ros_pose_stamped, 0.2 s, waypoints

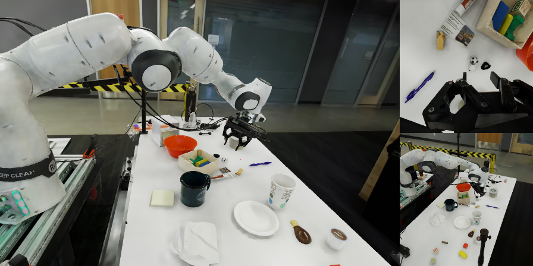R 686 304 97, -17 21 -96, -83 50 26, 54. Camera 355 -509 531, 18 90 -40, 98 -16 9
pose: {position: {x: 0.6862, y: 0.3042, z: 0.0968}, orientation: {x: 0.484, y: -0.865, z: -0.133, w: 0.026}}
gripper: {position: 0.0544}

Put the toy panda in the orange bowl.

pose: {position: {x: 0.6860, y: 0.3044, z: 0.0957}, orientation: {x: 0.481, y: -0.867, z: -0.130, w: 0.025}}
gripper: {position: 0.0537}
